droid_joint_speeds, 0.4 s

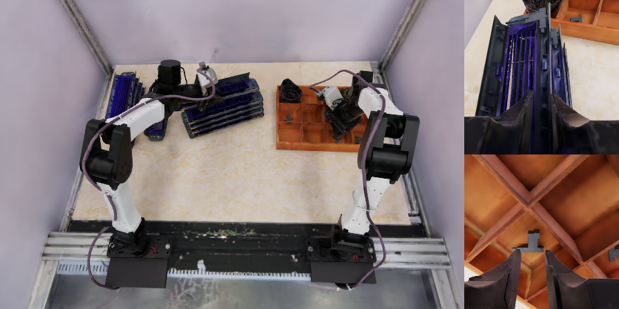R joints -9 112 83 -46 -16 -52, 400 -346 51, 26 25 -93, 71 -71 0, 26. L joints -15 109 77 4 49 33, 462 61 173, 36 -88 -31, -93 -32 -18, 18. Camera -184 -40 956, 48 6 -88, 3 -100 -6

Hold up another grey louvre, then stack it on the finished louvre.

[0.00, 0.06, 0.01, 0.03, 0.00, 0.00, 0.70, -0.07, 0.01, -0.16, 0.19, -0.06, -0.03, 1.00]
